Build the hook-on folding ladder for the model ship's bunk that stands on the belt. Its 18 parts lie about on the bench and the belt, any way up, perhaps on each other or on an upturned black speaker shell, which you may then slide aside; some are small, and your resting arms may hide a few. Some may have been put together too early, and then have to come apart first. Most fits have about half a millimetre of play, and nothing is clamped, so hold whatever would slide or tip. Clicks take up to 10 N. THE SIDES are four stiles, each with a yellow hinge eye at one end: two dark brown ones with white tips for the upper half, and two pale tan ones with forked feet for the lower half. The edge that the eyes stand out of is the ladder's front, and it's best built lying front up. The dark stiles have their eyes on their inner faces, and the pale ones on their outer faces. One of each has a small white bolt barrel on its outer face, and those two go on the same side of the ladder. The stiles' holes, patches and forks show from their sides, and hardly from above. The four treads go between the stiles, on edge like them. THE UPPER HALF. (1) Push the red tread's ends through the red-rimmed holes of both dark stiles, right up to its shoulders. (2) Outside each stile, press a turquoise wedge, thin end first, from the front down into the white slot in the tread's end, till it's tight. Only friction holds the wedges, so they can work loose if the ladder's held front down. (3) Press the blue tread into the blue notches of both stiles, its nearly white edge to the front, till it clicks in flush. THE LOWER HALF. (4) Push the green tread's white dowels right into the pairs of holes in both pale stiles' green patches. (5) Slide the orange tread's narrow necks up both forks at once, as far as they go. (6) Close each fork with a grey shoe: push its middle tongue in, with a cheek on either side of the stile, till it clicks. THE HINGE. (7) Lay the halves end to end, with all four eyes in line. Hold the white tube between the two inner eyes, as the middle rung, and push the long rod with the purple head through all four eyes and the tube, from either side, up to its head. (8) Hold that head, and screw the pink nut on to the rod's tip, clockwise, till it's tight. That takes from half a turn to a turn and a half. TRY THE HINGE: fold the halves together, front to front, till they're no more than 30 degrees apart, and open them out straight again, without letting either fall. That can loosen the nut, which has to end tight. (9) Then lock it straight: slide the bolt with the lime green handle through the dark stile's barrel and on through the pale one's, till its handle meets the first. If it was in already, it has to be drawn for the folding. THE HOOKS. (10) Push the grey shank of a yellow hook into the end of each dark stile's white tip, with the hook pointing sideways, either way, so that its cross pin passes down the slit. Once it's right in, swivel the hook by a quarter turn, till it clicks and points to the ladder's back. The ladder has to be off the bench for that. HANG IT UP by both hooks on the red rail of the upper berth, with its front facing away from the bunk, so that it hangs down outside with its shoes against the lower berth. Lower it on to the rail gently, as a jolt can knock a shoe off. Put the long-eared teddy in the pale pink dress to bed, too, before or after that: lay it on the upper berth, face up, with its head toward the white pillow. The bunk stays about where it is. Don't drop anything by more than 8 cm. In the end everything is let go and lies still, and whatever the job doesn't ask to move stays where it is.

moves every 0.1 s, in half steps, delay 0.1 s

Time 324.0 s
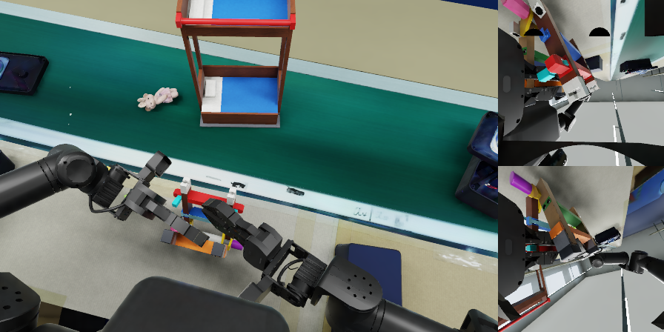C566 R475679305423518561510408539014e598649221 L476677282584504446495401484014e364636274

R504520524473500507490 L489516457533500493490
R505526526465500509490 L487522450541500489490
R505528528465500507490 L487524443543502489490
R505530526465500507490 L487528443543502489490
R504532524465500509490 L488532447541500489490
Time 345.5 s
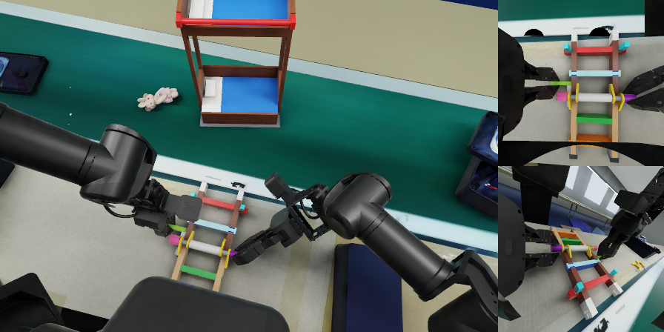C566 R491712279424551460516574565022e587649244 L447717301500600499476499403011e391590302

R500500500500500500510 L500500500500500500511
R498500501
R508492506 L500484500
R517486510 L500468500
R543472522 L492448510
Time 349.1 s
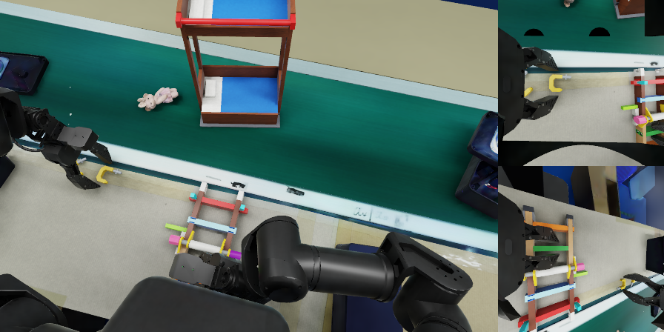C566 R466716271451586513525500597014e574653254 L398718337525597492471500404049e363604281

R504502501499500498487 L498500501500500500460
R502502499499500498487 L498502501500500500460
R500500500500500500487 L498500501500500500460
R502492499 L498484499500500500460
R502482499 L500466500
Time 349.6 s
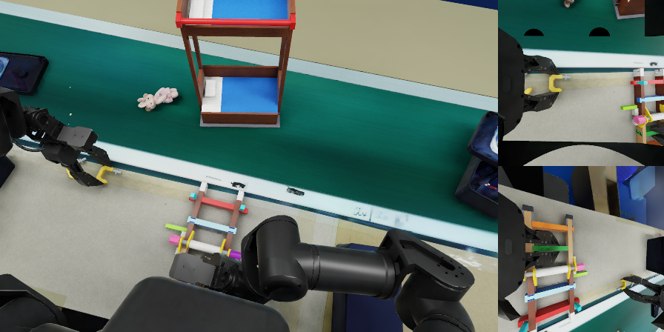C566 R467715271452587513525500597014e575651256 L397717337524597492471499404047e363603281

R498458501 L524446504500506500490
R497436503 L545436505502512499490
R501420504502496501490 L585446508502526499490
R512414505504492501490 L614462507502534499490
R542424503507480502490e553430513 L628470505502540499490e561470565
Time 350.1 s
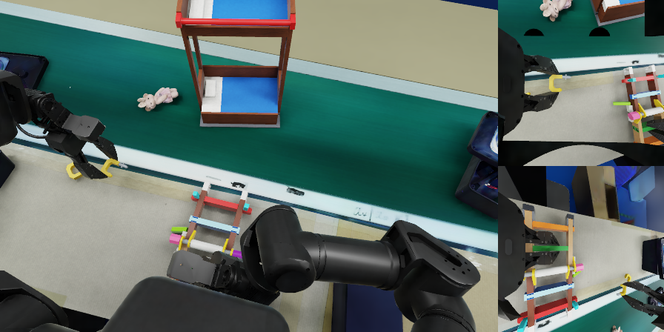C566 R469702270453587510523501597014e578645256 L413704339523597489457500410047e367598283

R570440500509470504490e589418483 L625474502500538500490
R604456501515464502490 L627474503500538500490
R616464494515456502490 L625474504501540502490
R618470483513454501490e628390365 L624474506501538502490
R623474480514454498490e608398347 L624472506500538500490
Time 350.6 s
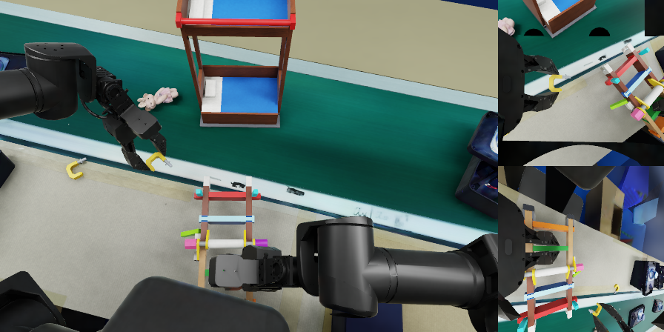C566 R489692268448585501492495600014e598628245 L444697340516597483429500430047e387592299

R599482482510466497490e572430373 L624474506502538499490
R565490487505480497490e534462418 L624474508502536499490
R524494496504492499490 L626472508500536500490e602520535
R503496503 L624472508500536500490e607530529
R496496501 L621476505502534499490
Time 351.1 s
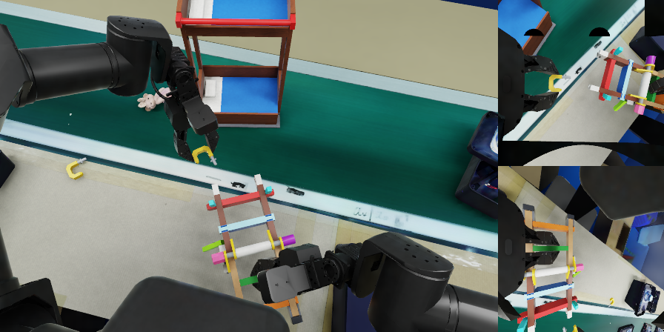C566 R504690266450586496476490597014e610616227 L476690341509597479409499458047e412593309

R496496501 L613478503502532499490
R496496501 L577488488500520500490
R497496503 L545498476499508498490
R497496503 L518500475
R496498501 L511498478
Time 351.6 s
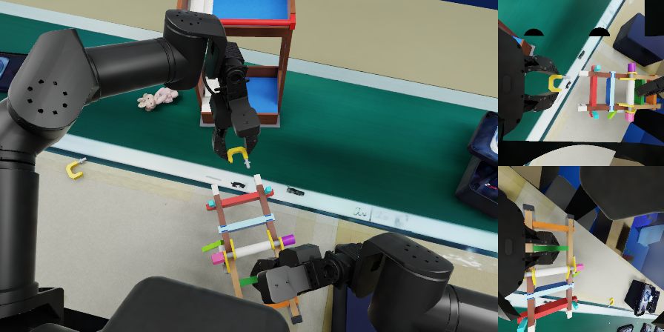C566 R503690266450586496475490596014e610616227 L493688337506597478404499473047e428596311

R498498501 L506498490e490502501
Le490508503
hold
hold
hold
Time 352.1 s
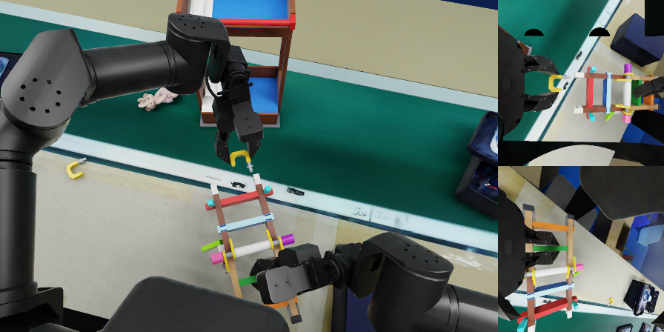C566 R503689266449586496475490596014e610616227 L494687336506597478404500473047e427596311

hold
L505500497
L509500494
L513500493500504500490
L514500492
L509500495
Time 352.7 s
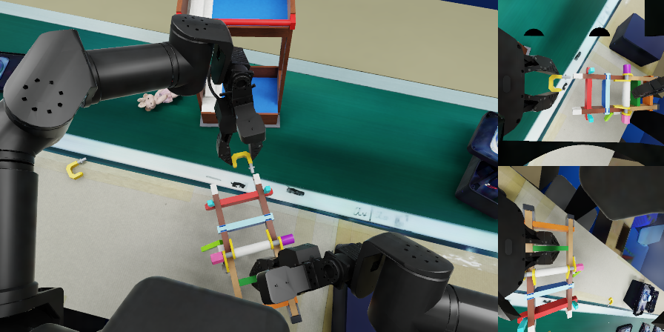C566 R503689266449586496475490596014e610616227 L495687335505597478403500474047e428596311

hold
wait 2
L503500497
L503500495501500498490
L503498495
L499498496
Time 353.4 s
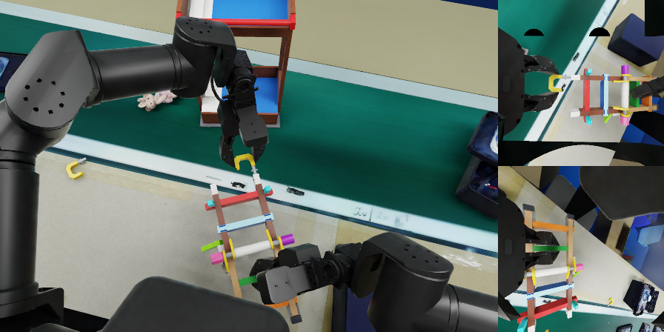C566 R503689266449586496475490596014e610616227 L496688334506597478403501475047e428596311

L499498496
L499498496
L501500496e488504501
L500500492e486506502
L504500484
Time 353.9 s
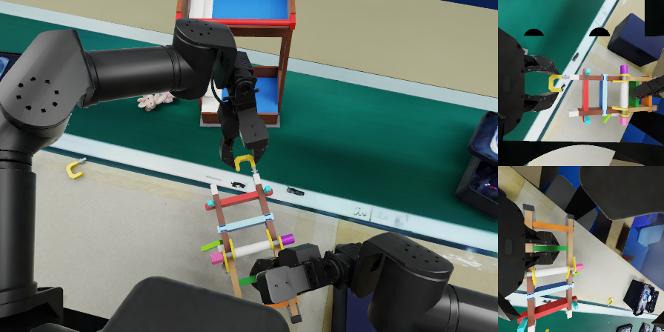C566 R503689266449586496475490596014e610616227 L497687333506598479403501474047e427596311

L504500482
L504500484
L502498485
L501500487
L501500489
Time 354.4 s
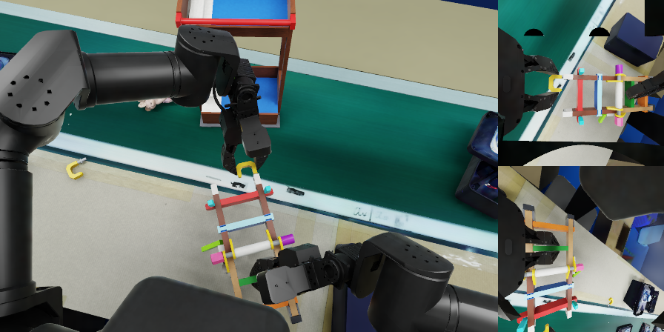C566 R503689266449586496475490596014e610616227 L498688329506598479403501474047e426595311

R501500504 L502500491
R502500506 L500500494
R500500506 L501500496
R499498504 L501500496e492508502
R499500502 L499498498e492508502
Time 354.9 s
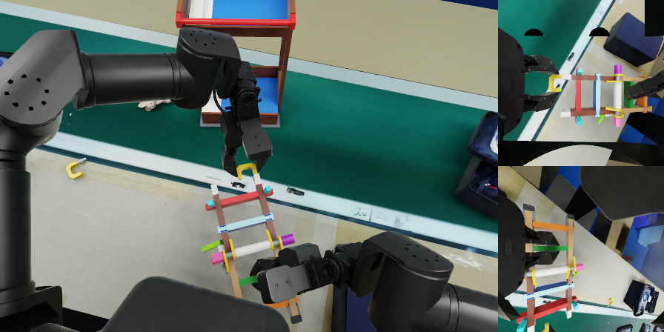C566 R503689266449586496475490596014e610616227 L498688328506598480403501474047e425595310

R500500500 L499500498
hold
hold
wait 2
L493504496502500485490
L488508495503502472490
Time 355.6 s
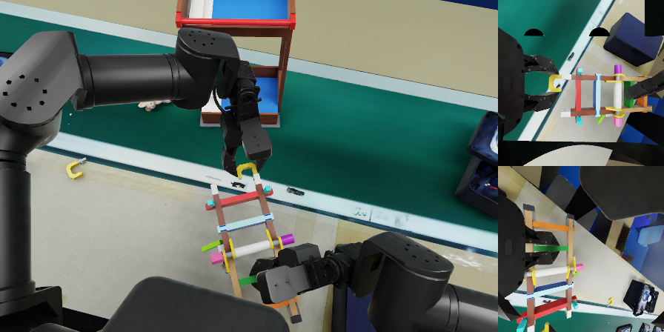C566 R503689266449586496475490596014e610616227 L498688328511597480404506474047e420596310

L488510493506502461490
L493514496512502453490
L494514493512502451490
L498514494512502451490
L501516496510502452490
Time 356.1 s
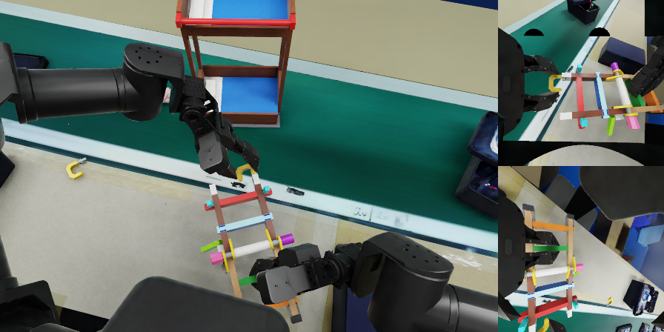C566 R503689266449586496475489596014e610616227 L498690328551585490415548479047e400601307

L501516496509502450490
L503516495509500450490
L503516495510500452490
L505514497512502451490
L506514498509502450490
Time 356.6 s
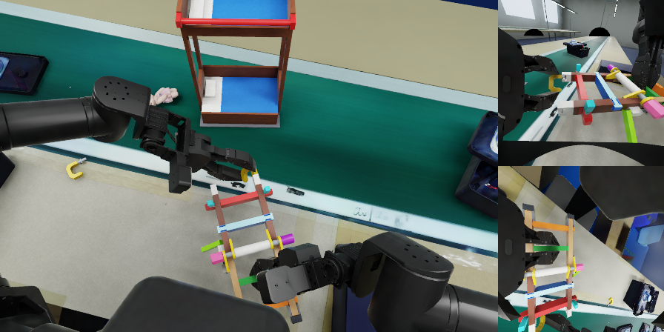C566 R503689266449586496475490596014e610616227 L500692329585553497447584489047e387613302

L508514498509500450490
L508514500510500452490
L508510500510500452490
L511508501512500451490
L508500500510500460490
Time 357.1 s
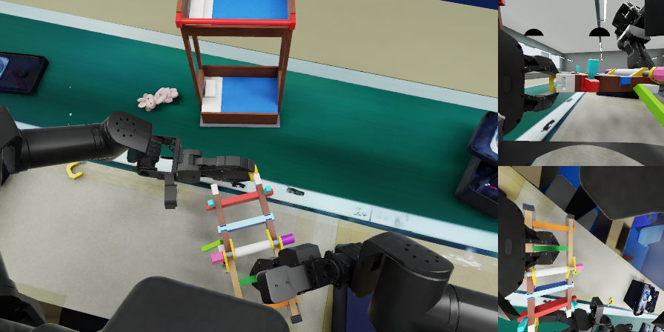C566 R503689266449586496475490596014e610616227 L503692329600508499492600500047e388626300

L506494498508502469490
L504494499504502484490
L501502502500500500490
hold
hold
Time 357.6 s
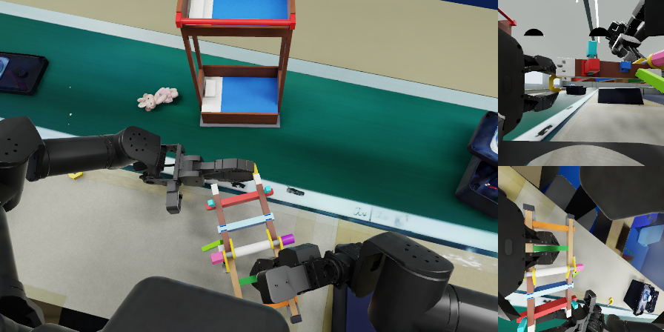C566 R503689266449586496475490596014e610616227 L503691329600495499505600503047e392632301

hold
hold
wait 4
L500500500500500500525
L500500500500500500525
L500500500500500500523
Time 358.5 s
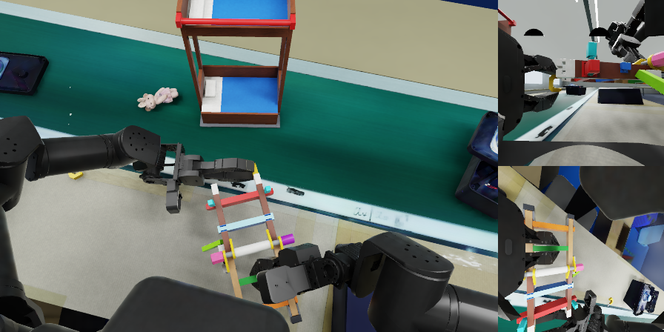C566 R503689266449586496475490596014e610616227 L503691329600495499505600503061e392632301

L500500500500500500510
hold
hold
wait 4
L482502501
L463502502
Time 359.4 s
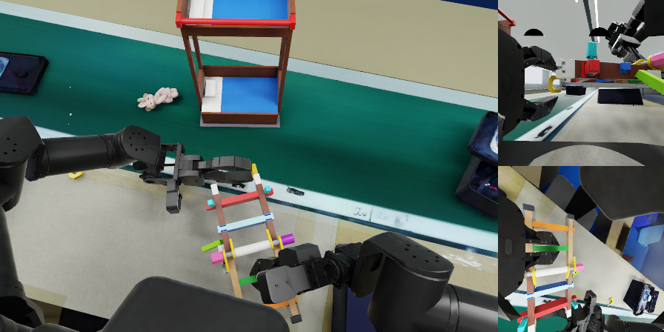C566 R503689266449586496475490596014e610616227 L502691329600495498505600503071e390631300

L427506505490498509500
L403508507479496516500
L385512512461492531500
L379516513443492544500
L374510517441486545500
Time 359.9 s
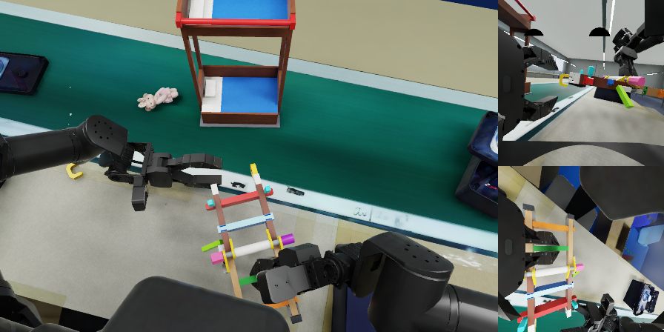C566 R503689266449586496475490596014e610616227 L478694330599517500484595473071e379624295

L373512519442480546500
L371516514442474548500
L376514514448470547500
L424508504468482527500
L426506503469478525500
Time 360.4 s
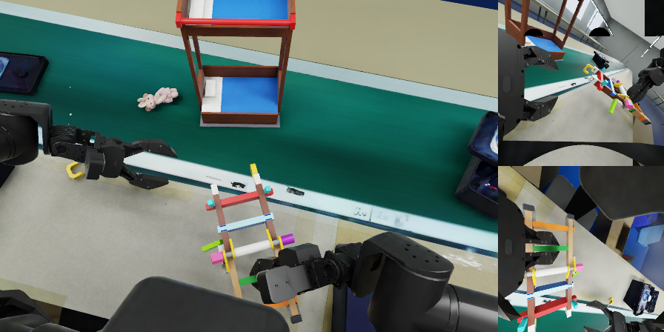C566 R503689266449586496475490596014e610616227 L449697334585553503464561429071e366615283

L396512507454466539500
L376510510454456543500
L385502512459454542500
L388498515464448543505
L389496519468446544505
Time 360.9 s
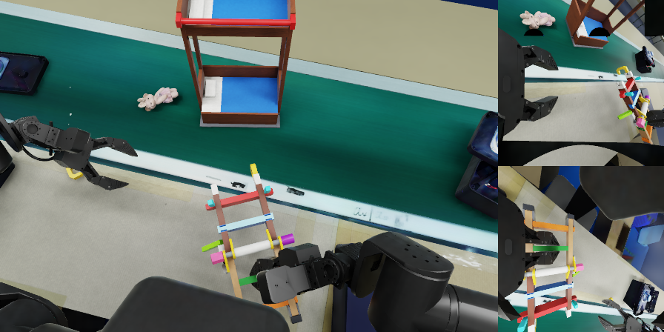C566 R503689266449586496475490596014e610616227 L417703335554584502483513402072e355615266

L387494520472442543500
L385498518476442544500
L384504514483440544500
L381506513486438547500
L403518507489448538500
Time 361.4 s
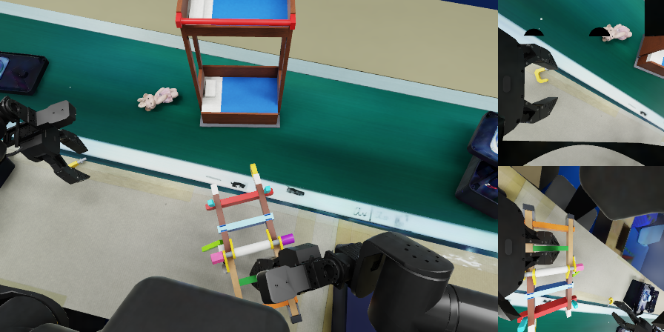C566 R503689266449586496475490596014e610616227 L388705338518598501533495406076e353618261

L427528507494462531500
L456524499496480518500
L485508498497496505500
L497502497
hold
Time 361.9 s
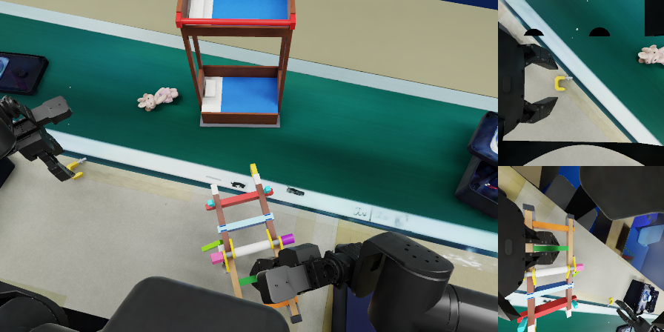C566 R503689266449586496475490596014e610616227 L375709340501600500554499416076e355613267

hold
hold
L498506501
L498512501
L498524501
L499534498
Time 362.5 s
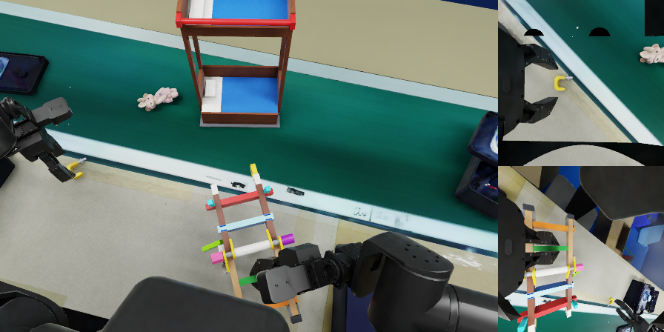C566 R503689266449586496475490596014e610616227 L375711340501600500554499416076e356612268

L498540499
L498540499
L495528497
L495518497
L498508501501500502460
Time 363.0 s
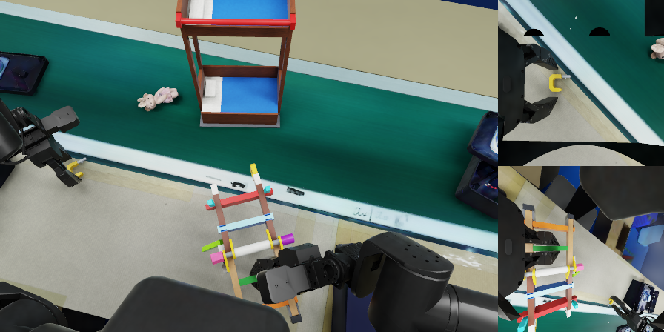C566 R503689266449586496475490596014e610616227 L375719339501600499554499416076e357612271

L500502500501500502460
L502500499500500500460
L501500502500500500460
L501500502500500500460
L500500500500500500460
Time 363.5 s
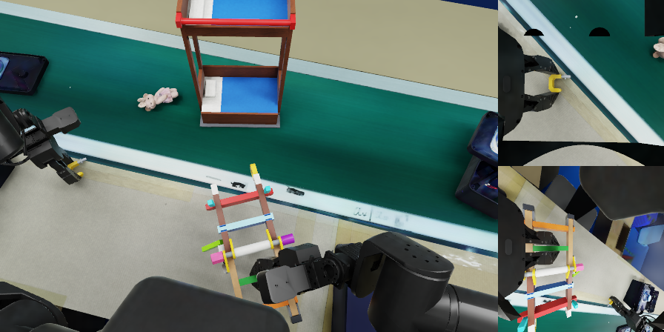C566 R503689266449586496475490596014e610616227 L375719339500600499554499416047e357611271

L500500500500500500460
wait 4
L500480500
L500460500
L534442503501516498490
L566434505503534497490
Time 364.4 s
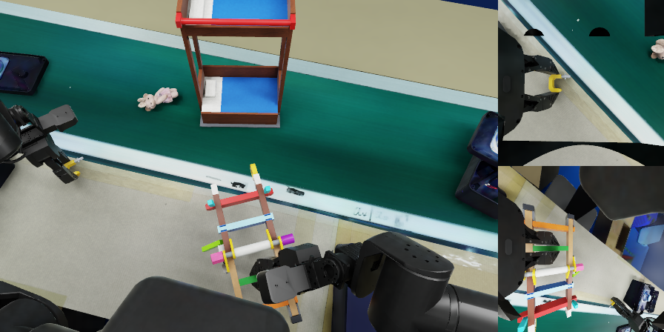C566 R503689266449586496475490596014e610616227 L376713339499600498550499413047e357611270

L604446503503556497490
L630462499502572499490
L639468494502578499490
L636472491500576500490
L632474492501576502490
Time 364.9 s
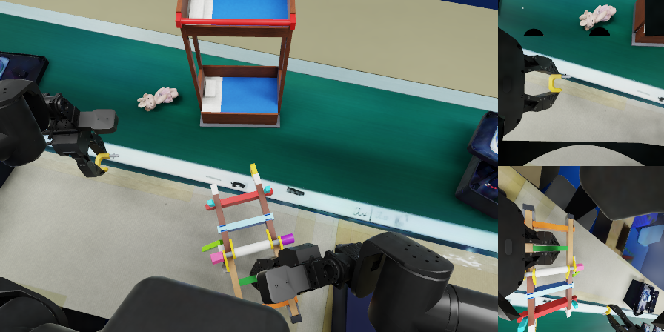C566 R503689266449586496475490596014e610616227 L408702339501600500491501400047e362605277

L633472494502576501490
L633470494501576502490
L631470494501576502490
L632470498502576501490
L630470499503576503490
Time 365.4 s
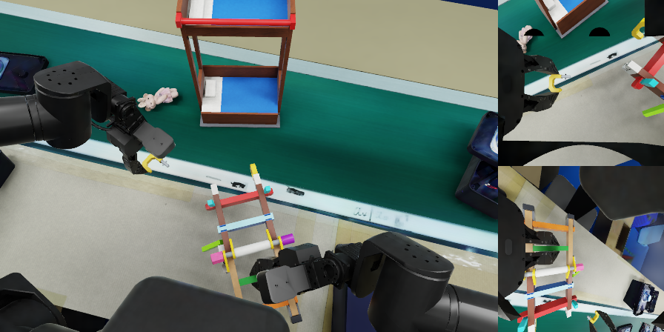C566 R503689266449586496475490596014e610616227 L443695337500600502428501430047e379594294

L628470497503572503490
L625472496502570501490
L589482485501548502490
L555490475501524502490
L524496475500510500490
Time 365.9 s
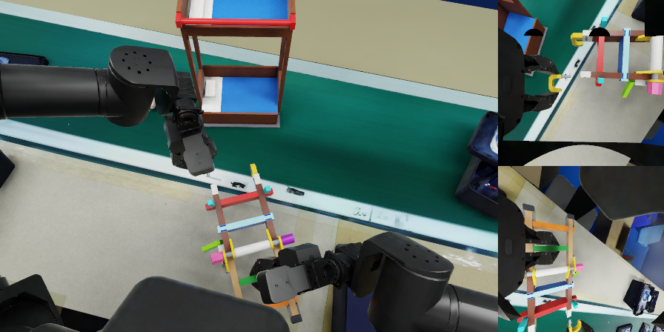C566 R503689266449586496475490596014e610616227 L469689333500600503404500473047e398589304

L512498476
L503498489
hold
L501498502
L501498502
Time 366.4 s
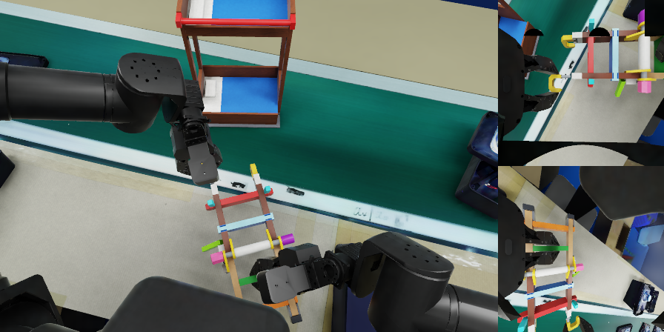C566 R503689266449586496475490596014e610616227 L470689330500600503403501475047e399588305

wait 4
L501500498
L502500493499500496490
L504500491
L502502491
L504502491
L502500491
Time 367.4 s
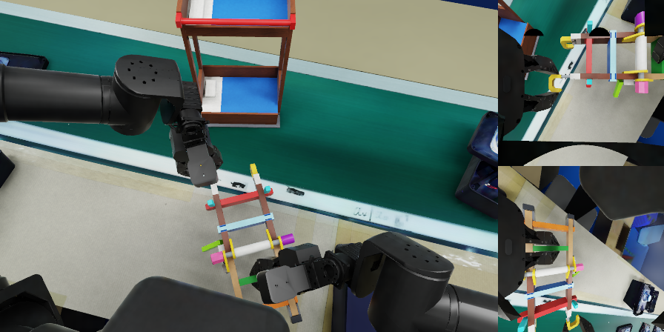C566 R503689266449586496475490596014e610616227 L471689328502600502403502475047e398588304

L501500489
L503500489
L505500486
L504500484
L504500482
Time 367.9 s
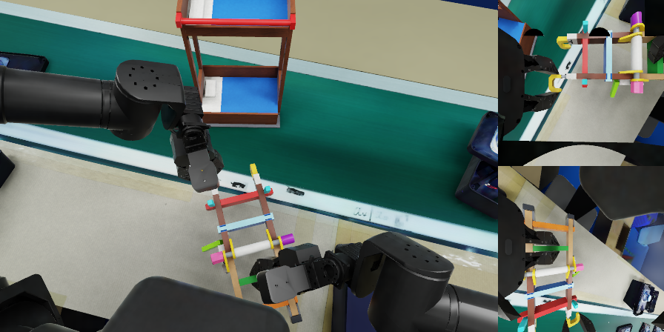C566 R503689266449586496475490596014e610616227 L472689325502600503403502475047e398588304

L506500482
L504500484
L503500487
R501500502 L503502489
R501500504 L502502491
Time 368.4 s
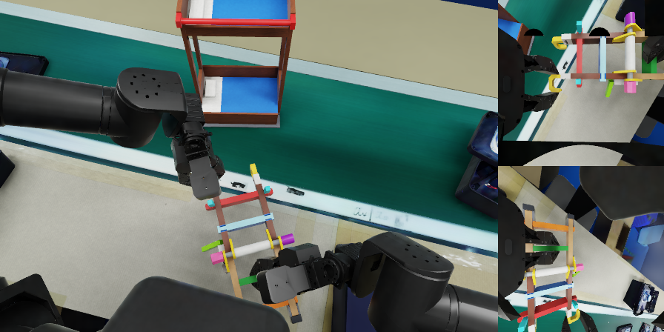C566 R503689266449586496475490596014e610616227 L472689322502600503403502475047e398588304

R501500504 L500502494
L501502496
R501500502 L501500498
R499500498 L500500500
hold
hold
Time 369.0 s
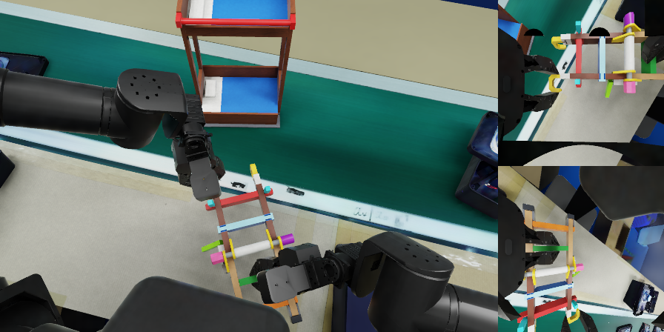C566 R503689266449586496475490596014e610616227 L473689322502600503403502475047e396588303

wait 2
L493504498503500487490
L488506495507502473490
L488510493509500463490
L493512496511500456490
L497514497510500452490
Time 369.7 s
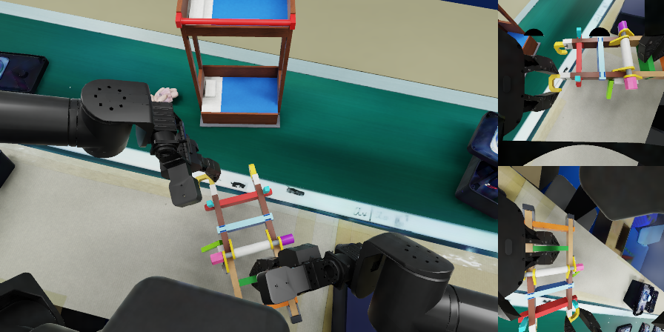C566 R503689266449586496475489596014e610616227 L472690322529595510407531478047e382594296

L499516496510500452490
L499516498510500452490
L501516498510500452490
L501516498510498452490
L501518498510498452490
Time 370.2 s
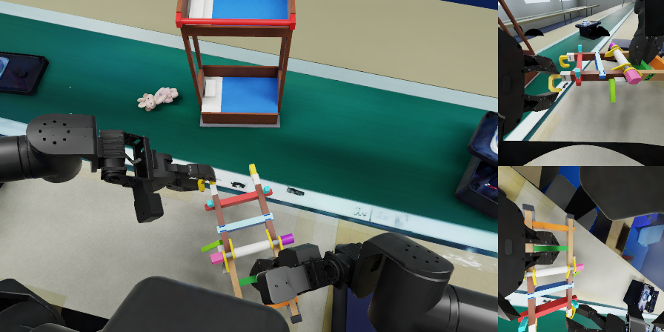C566 R503689266449586496475489596014e610616227 L475692323569570519432572485047e364607282

L504518499508500452490
L504518499508500452490
L502516499510500454490
L502518499510500454490
L506514500510500454490
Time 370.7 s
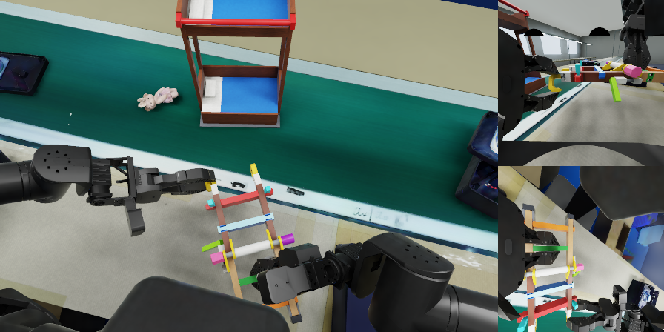C566 R503689266449586496475489596014e610616227 L478692324593527524473596495047e363615280

L506516498509500456490
L503506497509502463490
L502498499507502471490
L501498502503500487490
L499504502501498502490
